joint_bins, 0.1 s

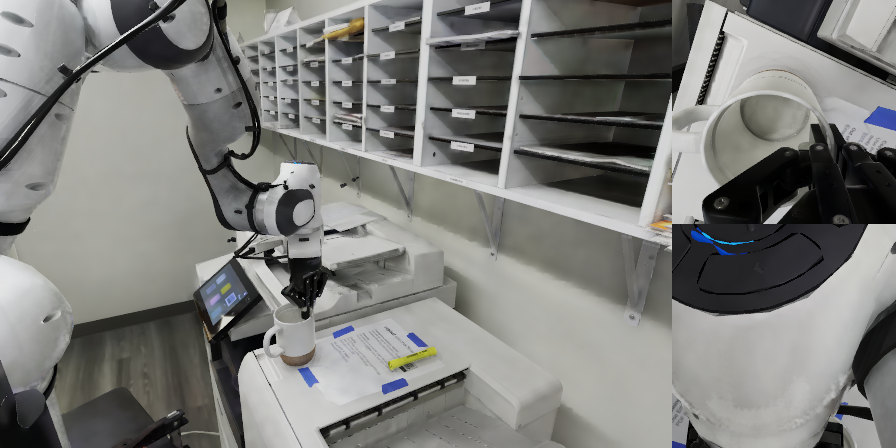R joints 13 25 0 -124 -2 150 102, 549 126 94, 0 -1 -100, 100 3 0, 8. Camera -6 -462 586, 70 63 -33, 66 -75 -1

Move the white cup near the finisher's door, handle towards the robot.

128 128 128 128 128 128 128 1
